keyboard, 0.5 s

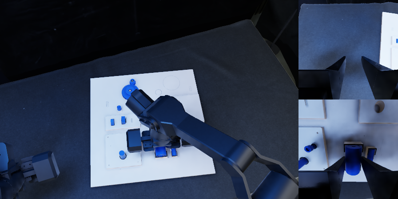R 32 731 208, 0 100 0, 99 0 11, 29. L -308 614 125, -17 83 54, 95 0 30, 32. Camera 771, 0 90 44, 100 0 0

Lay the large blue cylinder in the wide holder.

R> f3 x5
